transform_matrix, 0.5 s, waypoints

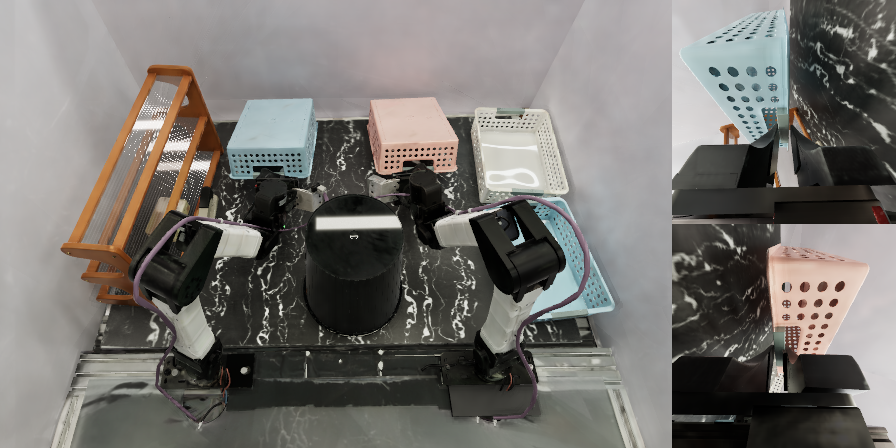R 467 -192 112, 94 12 -33, 33 0 94, 14. L 451 191 121, 95 -3 -30, -30 -1 -95, 14. Camera -180 4 940, 51 2 -86, -1 -100 -2
right matrix: -0.112 0.333 0.936 0.467 0.993 0.000 0.119 -0.192 0.039 0.943 -0.331 0.112; gripper: 0.014
left matrix: -0.024 -0.298 0.954 0.451 -0.999 -0.014 -0.030 0.191 0.022 -0.955 -0.297 0.121; gripper: 0.014

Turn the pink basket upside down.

right matrix: -0.100 0.418 0.903 0.466 0.995 0.019 0.102 -0.196 0.025 0.908 -0.418 0.067; gripper: 0.000
left matrix: 0.008 -0.412 0.911 0.445 -1.000 0.007 0.012 0.199 -0.011 -0.911 -0.412 0.070; gripper: 0.000
